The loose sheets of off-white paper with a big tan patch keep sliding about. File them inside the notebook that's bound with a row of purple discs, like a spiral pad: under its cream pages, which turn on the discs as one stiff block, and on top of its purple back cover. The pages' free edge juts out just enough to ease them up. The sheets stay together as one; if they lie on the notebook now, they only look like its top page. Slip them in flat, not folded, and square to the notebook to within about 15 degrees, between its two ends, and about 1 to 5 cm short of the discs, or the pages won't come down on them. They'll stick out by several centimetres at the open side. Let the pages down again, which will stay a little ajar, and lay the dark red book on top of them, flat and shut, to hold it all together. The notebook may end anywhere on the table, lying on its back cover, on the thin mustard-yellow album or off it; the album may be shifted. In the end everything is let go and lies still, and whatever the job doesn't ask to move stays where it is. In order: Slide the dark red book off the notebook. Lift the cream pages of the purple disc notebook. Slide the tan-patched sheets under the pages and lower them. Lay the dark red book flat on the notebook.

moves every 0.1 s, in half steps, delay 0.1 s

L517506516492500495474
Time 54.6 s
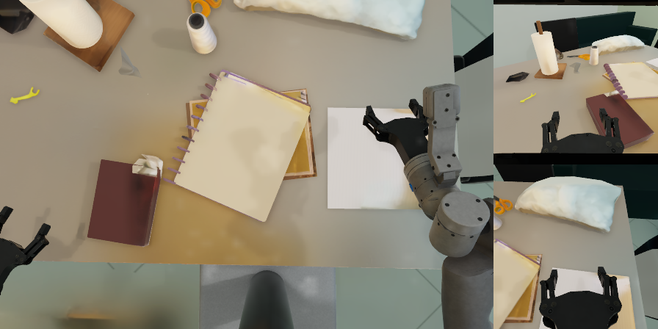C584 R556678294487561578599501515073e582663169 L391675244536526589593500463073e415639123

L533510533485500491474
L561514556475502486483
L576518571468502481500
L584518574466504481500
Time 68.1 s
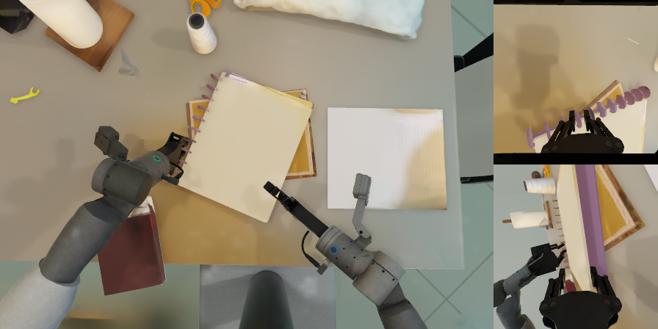C584 R501702257429537560528593477045e580657145 L454713280515592536535461585017e399653191

R484492503509498511500
R482488504507498511500
R484490505507500509500
R490492503505500507500
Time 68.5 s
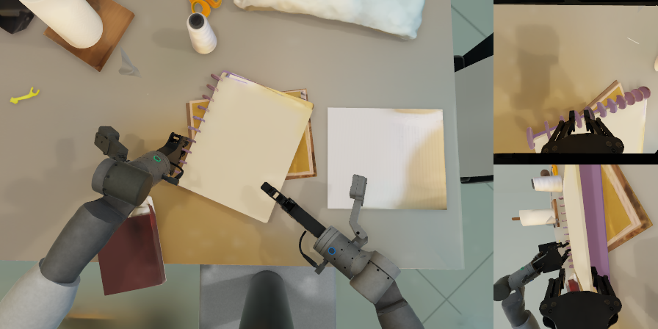C584 R499701257427529562522596482045e579657146 L454713280515592536535461585017e399653191

R494496501
R496496502
R496494500
R496494500
R496494500
R498494500
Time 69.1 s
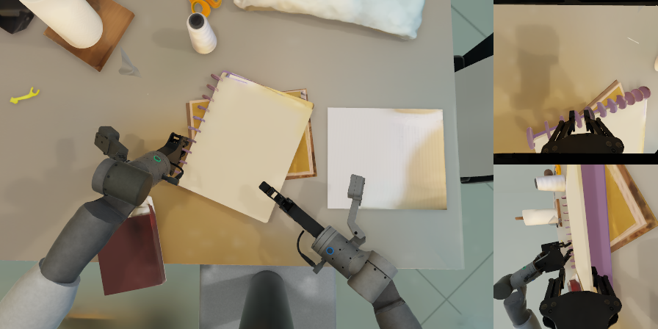C584 R498701257426527562521596483045e579658146 L454713280515592536535461585017e399653191

R498496500
hold
hold
hold
R494482501502500498500 L484484501
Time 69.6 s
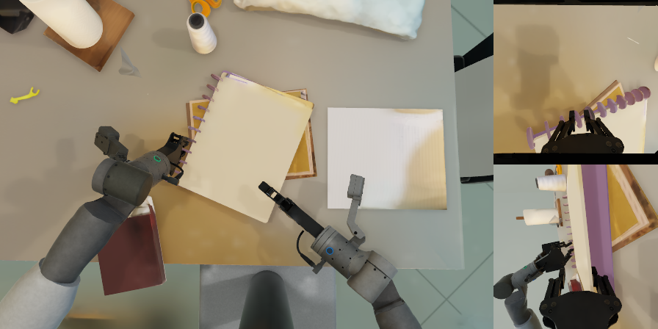C584 R498701257426526562521596483045e579658146 L454713280515592536535461585017e398653191

R488464503504498496500 L470468499
R488456505506498497500 L462452499506500499500
R488456505506498497500 L464444495512502495500
R486458505506498497500 L481444488523508488500
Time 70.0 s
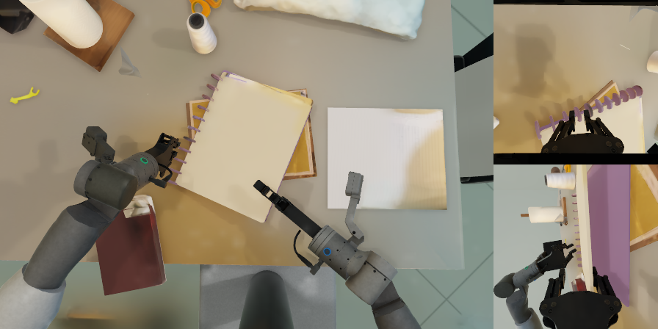C584 R495693258426526562523597487045e578658146 L449705279518591538535458583017e393649186

R486458505506498497500 L496444482532510483500
R479454508 L500448472534512481500
R475448512 L503448470534514481500e487474394
R469442515 L501450468532512481500e505486392
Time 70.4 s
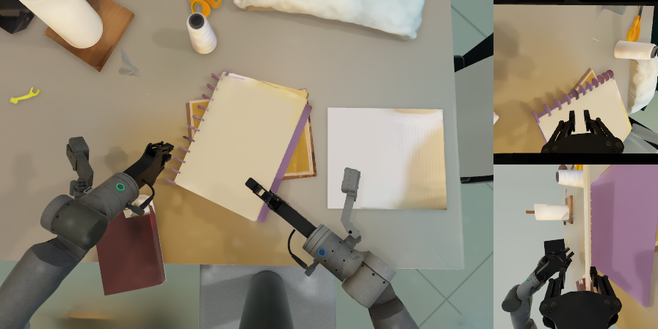C584 R492685259426526562525596490045e577658146 L451694276533577555535436569017e386642172

R467442515 L503450470532510477500
R462444517500498500500 L501452470532512479500
R460448519 L501452470532512481500e528490414
R458450522498498496500 L501452468532510481500e539500419
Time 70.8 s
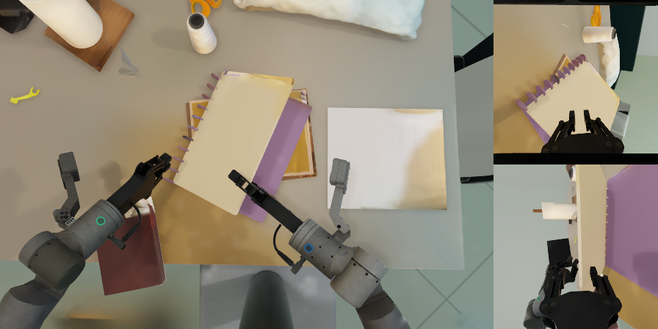C584 R484673262425526561525596490045e570662151 L454681269553552567528415544017e388637151

R456454524497496494500 L501450470534510479500
R454456526498496496500 L501450464534506479500
R454462526498496496500 L500452460532498479500
R453470528496496496500e484518571 L504450452530494477500
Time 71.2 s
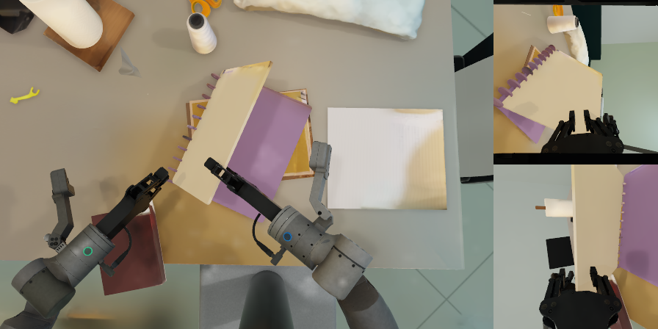C584 R476665266425530558529595488045e564666159 L455671263562527573516404522017e396637138

R453476528496496496500e493514580 L509444449530492477500
R457482528499494492500 L506452450528490480500
R455484530497494492500 L504458456526490482500
R462486527496496496500 L505470466517494485500
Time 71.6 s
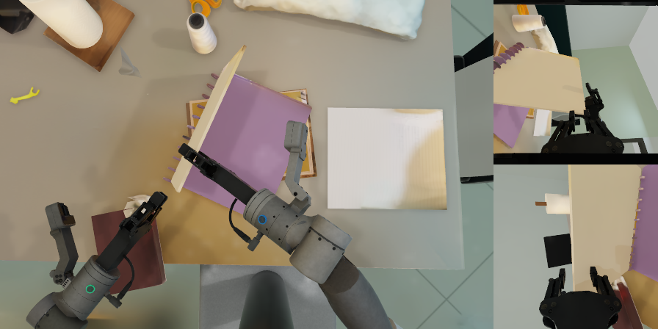C584 R466660271424535555533593487045e560668173 L457660253560500580500400499017e407634125

R468488521498498496500e510498567 L504478476513496489500
R485498513e526498550 L501490488507498495500
R499506506
R504510502 L496502500
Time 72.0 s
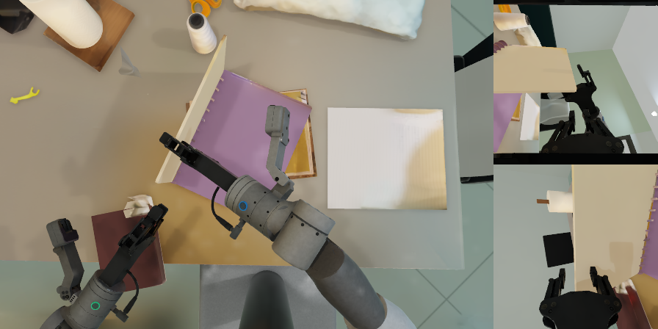C584 R461657274423536553535593487045e558668183 L458656248558489581493401492017e411633121

R504510502 L496502502
R504510502
R504510502
R504506500
R502504500
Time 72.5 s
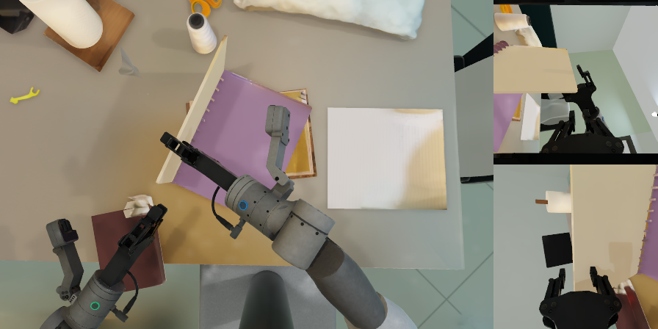C584 R461658275424537553535593486045e559668183 L458656248558490581494401492017e411633121

hold
hold
hold
L507498513500500500540
L514496525500502500540
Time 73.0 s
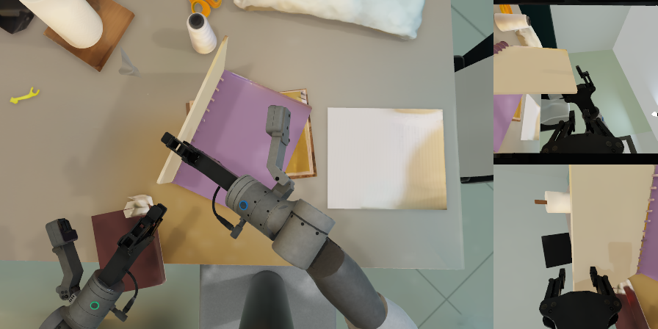C584 R461658275424537553535592486045e559668183 L458656249558490581494401492022e411633122

Re524496518 L517496530500504500532
Re532496525 L517496532502504500513
L517496532
L517496530
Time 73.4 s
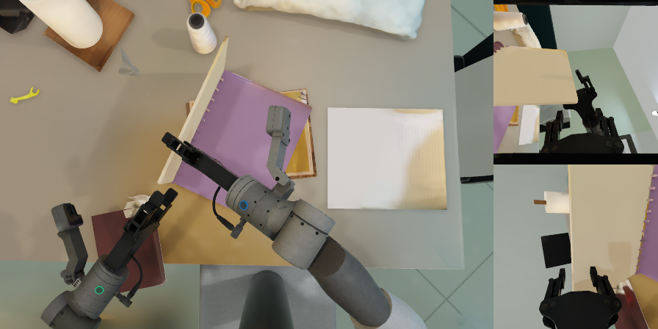C584 R461659275424537553536592486045e562668185 L461655255560490580494401492059e409638126

L512496523
Re526494520 L504496518500502500500
R504498498e532494521 L497498512
R508496495 L491500507
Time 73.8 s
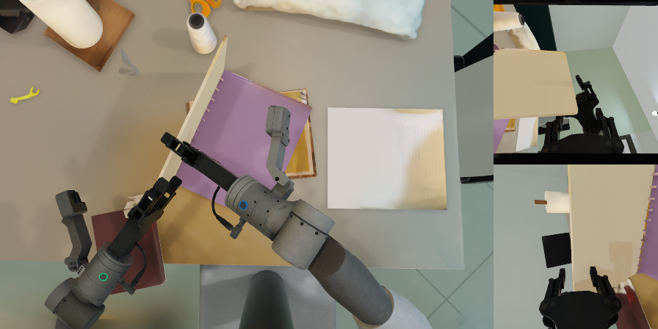C584 R461658275424537553535592486045e564667187 L462654259560489579493401491060e409642130

R511492493 L493500505
R513494491
R523492484
R532488477
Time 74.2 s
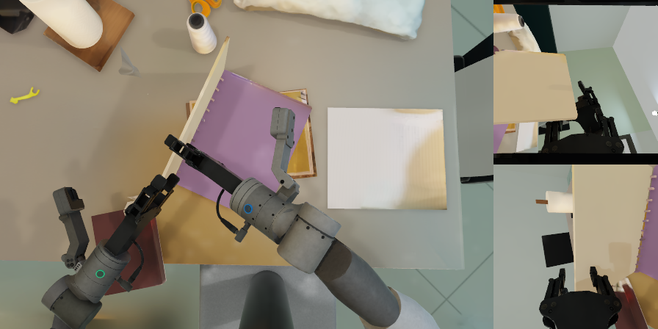C584 R464657273424537553536592487045e567667186 L462654260560489579493401491060e408643131

R532488479
R528490482
R515494489
R505498494
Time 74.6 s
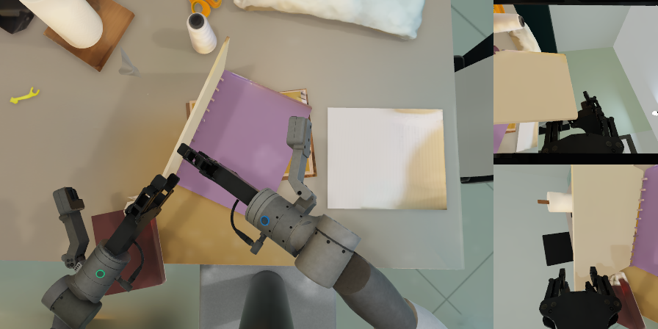C584 R469654269424537554536592487045e571667183 L462654260560489579494401492060e408643131

hold
hold
R518516502499498494477
R534530503497498486477
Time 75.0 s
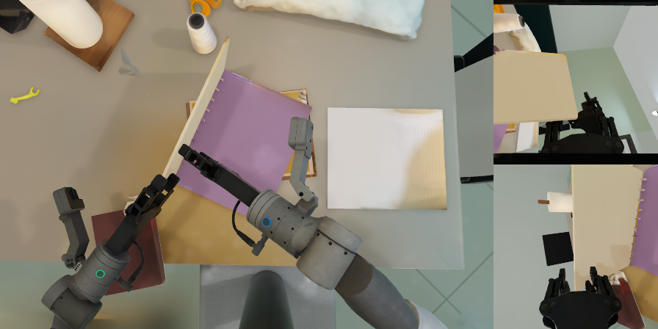C584 R470656269424538552537592486037e573666184 L462654260560489579494401492060e408643131

R561548509498496474486
R575556511497494466500
R589566516498496460500
R591568516498494460500
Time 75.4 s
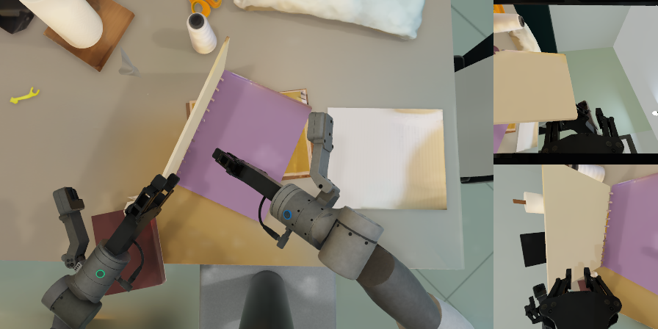C584 R484667270433556549558580486023e581663186 L462654260560489579494401492060e408643131

R595574514498494460500
R597574517498496460500
R593576512500496458500
R589574510502494456500
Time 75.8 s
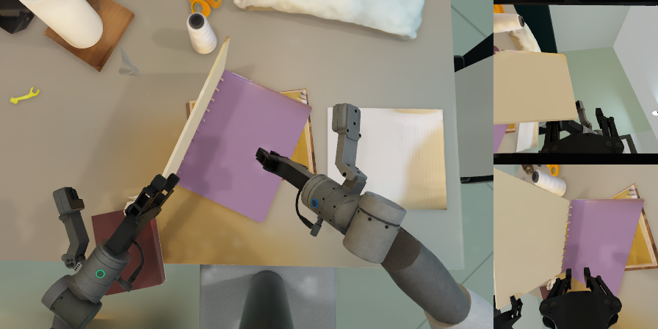C584 R501681273448572546577563488023e590659189 L462654260560489579494401492060e408643131

R588576504502492454500
R588576506504492454500e541470516
R582572503504492458500e537472513
R578568503504494460500
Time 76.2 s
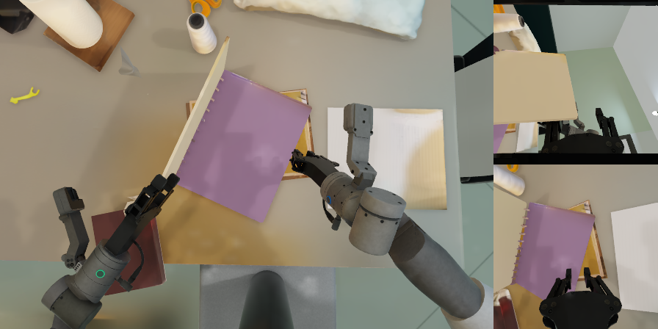C584 R519696274472584546594535494023e597654190 L462654260560489579494401492060e408643131

R564558502503496468500
R554550501500496472500
R540536500500496480500
R530524501501498486500
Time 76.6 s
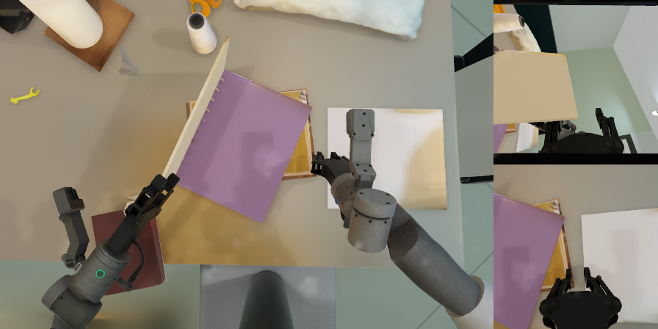C584 R532708274491588547599511499023e600652191 L462654260560489579494401492060e408643131

R516512501501498494500
R504506498
R502502500
hold
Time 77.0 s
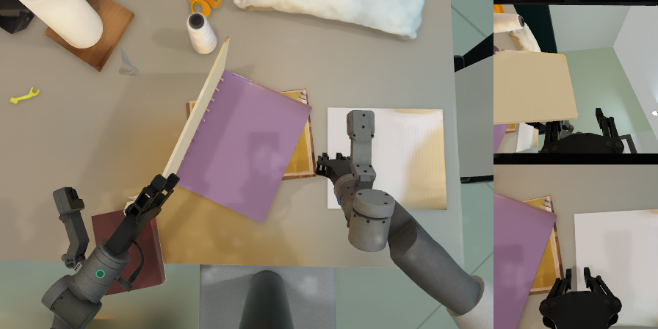C584 R534710274492588547600509500023e601651191 L462654260560489579494401492060e408643131

hold
R502508502
R500514502
R500516502500502498500
R498514502
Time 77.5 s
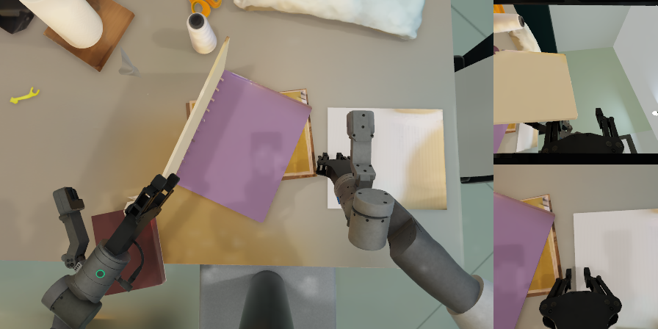C584 R535712275493588547600508499023e600651191 L462654260560489579494401492060e408643131

R496514502
R498514502
R496510502
R498508498
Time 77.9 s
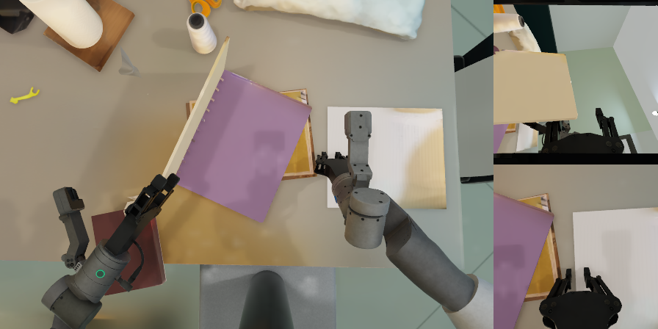C584 R534713276494588548600508499022e600652191 L462654260560489579494401492060e408643131

R498508496
R498508496
R498508496
R498508496
R498508496
R498508496
R499508494
R499508494
R499508494
R499508494
R499508494
R499508494
R499508494498502502478
R499510494498502502478
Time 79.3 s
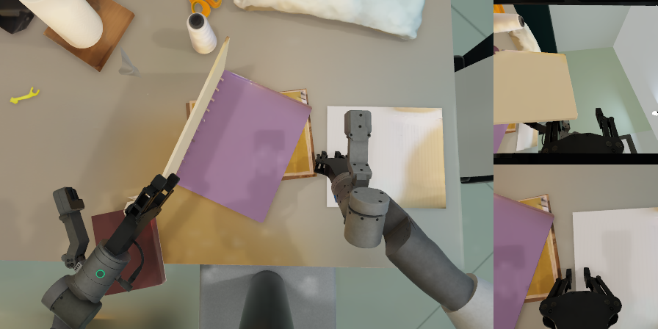C584 R534714276494588548600508499012e600652192 L462654260560489579494401492060e408643131

R499508494498500500489
R500504496498500500492
R500504498498500500492
R500504498500500500492
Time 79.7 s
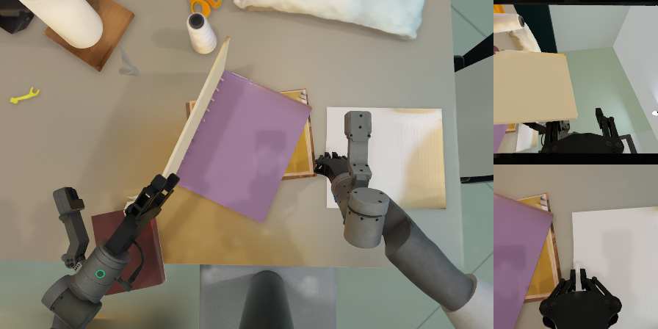C584 R534714276493588547600508498009e599652191 L462654260560489579494401492060e408643131

R500504498
R500504498
R500504496
R500504496
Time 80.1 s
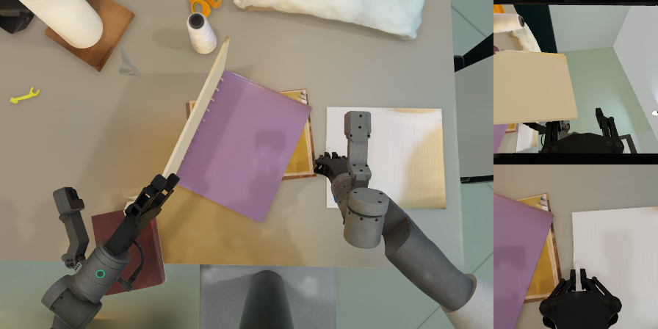C584 R534714276494588548600508498009e599652192 L462654260560489579494401492060e408643131

R500504496
R500504496
R500504496
R500504496
R500504496
R500504496
R500504496
R494486497
R488468497
R476454502
R471448509502498502492
R453462506502488504492
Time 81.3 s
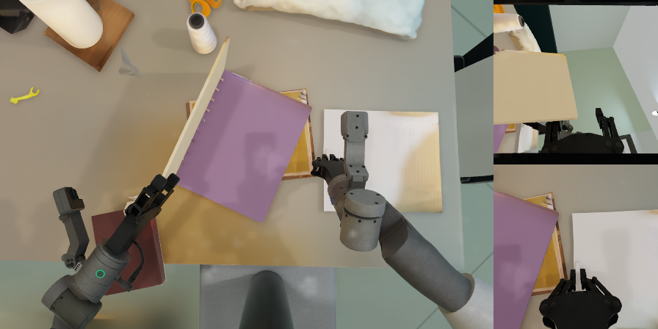C584 R531710274494589546600508499009e598653193 L462654260560489579494401492060e408643131

R443474505504480504492
R434484498502476504492
R434486498502476504492
R436490496502478504492
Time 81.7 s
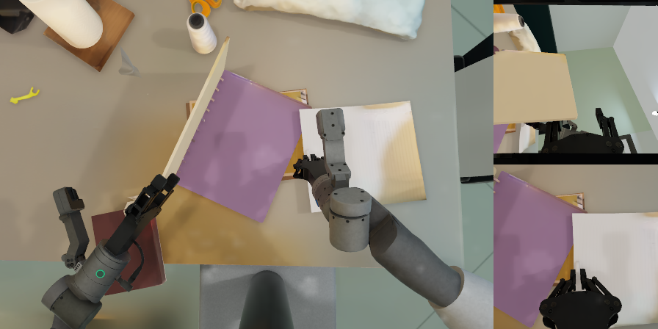C584 R520706273485589544599510513009e595654197 L462654260560489579494401492060e408643131

R438492495504478504492
R443492489502474504492
R447494487500472504492
R449496485500470504492
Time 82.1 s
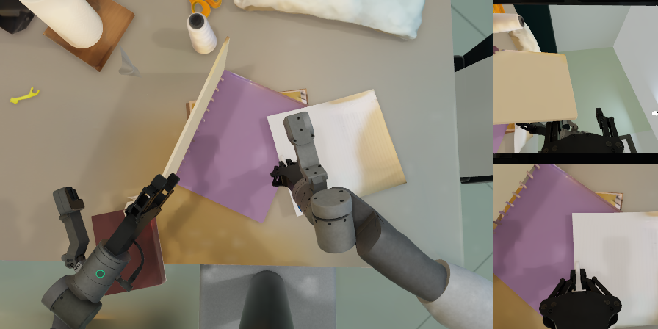C584 R506706269473588539593513533009e592654201 L462654260560489579494401492060e408643131

R451496484502470504492
R453496482502470504492e503482534
R453498482500470504492e502478540
R467498491502476500492
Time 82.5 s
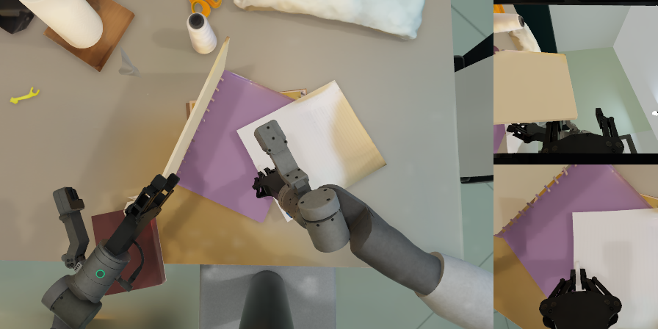C584 R496706264462587531583517553009e591652206 L462654260560489579494401492060e408643131

R472498494502482500492
R482494496502490502492
R494494503e505490512
R499494506e505490510
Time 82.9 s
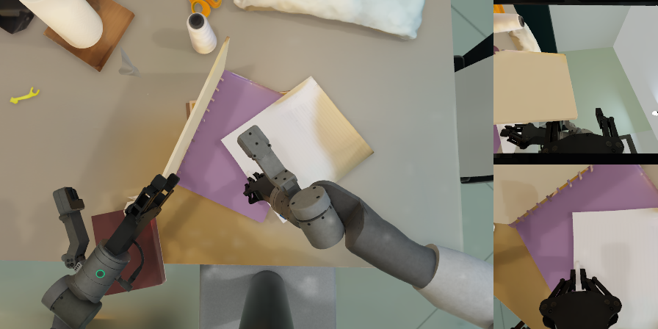C584 R492707262460587527578517560009e591651209 L462654260560489579494401492060e408643131

R501494508
R501494506
R501494506
R499494506
R500496504
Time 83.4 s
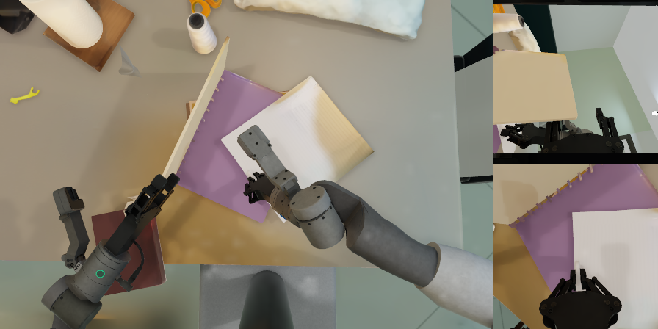C584 R492707263460587528578517560009e592650210 L462654260560489579494401492060e408643131

hold
hold
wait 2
R491502489498486502492
R482504478496474502492
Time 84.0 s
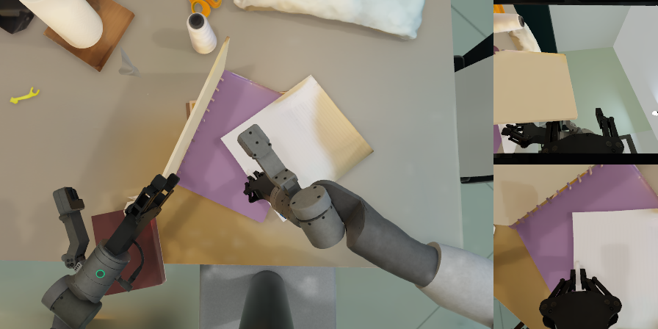C584 R492706262458587527577518561009e592649211 L462654260560489579494401492060e408643131

R482510472496466500492
R481510468498462502492e510456547
R485512471496464502492e510450551
R488510477498466500492
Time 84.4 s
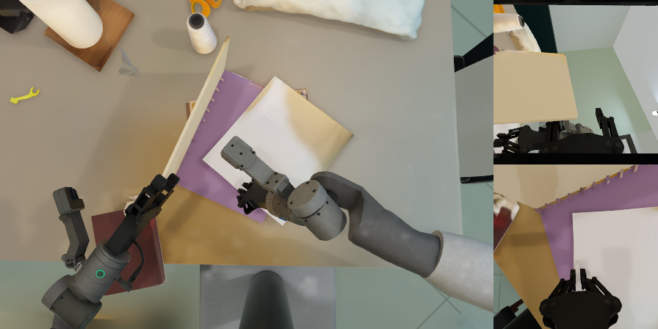C584 R486707255450586511556522580009e593643218 L462654260560489579494401492060e408643131

R487512483498474500492
R487514483498480500492
R487514483498482500492e489474531
R487514483498482500492e487472533
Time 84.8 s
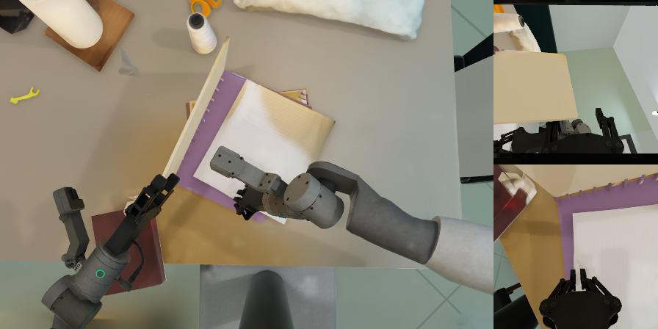C584 R483709251448585501542524588009e592638224 L462654260560489579494401492060e408643131

R495510493500490498492
R498504500
hold
hold
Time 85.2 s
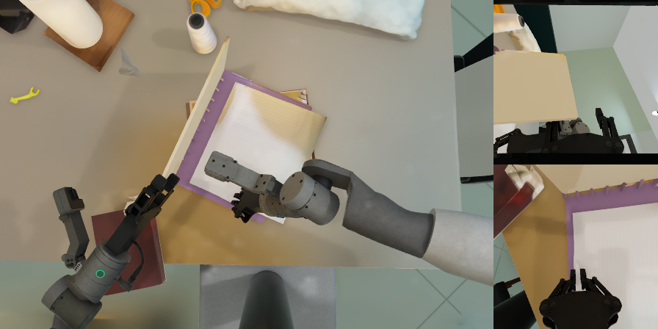C584 R483710250449586500538524589009e591635227 L462654260560489579494401492060e408643131

hold
R500498498498500500518
R500492500498500500518
R502484500500500500514
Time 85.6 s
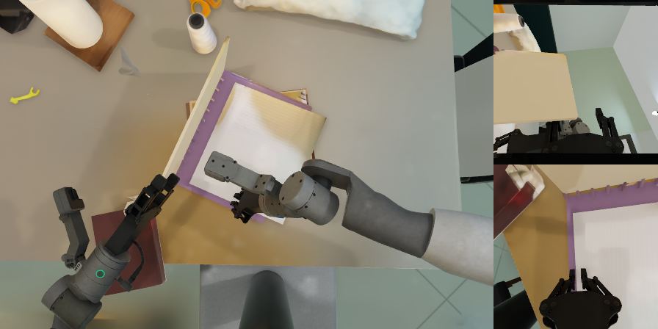C584 R483710250449586499538524589023e591635227 L462654260560489579494401492060e408643131

R502478498
R518464502502504500500e522472506
R530450507502508498500e532464503
R563458532507522495500
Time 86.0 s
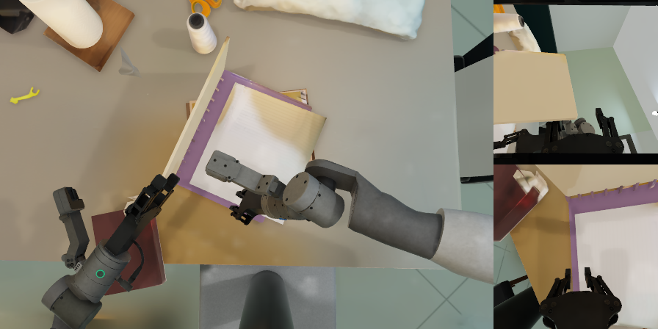C584 R486703250449586501541524588025e596632225 L462654260560489579494401492060e408643131

R590472546510534495500
R610482550511542493500 L521506492496502504500
R610482548508544495500 L540512483492506505500
R612480550510544495500 L554516477489508507500
